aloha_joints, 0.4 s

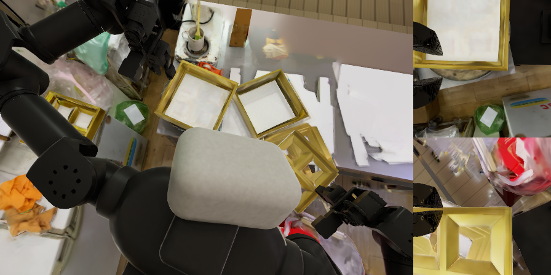R joints 59 -61 -48 -132 38 -45 75, 220 -403 130, 12 -7 -99, 42 91 -1, 2. L joints -99 73 -94 -103 -1 -58 -89, 372 313 266, 0 0 -100, 1 100 0, 35. Camera 91 21 911, 19 8 -98, 40 -92 0
[-1.726, 1.271, -1.635, -1.802, -0.011, -1.012, -1.554, 0.38, 1.032, -1.061, -0.842, -2.310, 0.665, -0.781, 1.317, 0.02]

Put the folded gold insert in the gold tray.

[-1.726, 1.271, -1.635, -1.802, -0.011, -1.012, -1.554, 0.39, 1.030, -1.112, -0.849, -2.297, 0.633, -0.758, 1.317, 0.00]
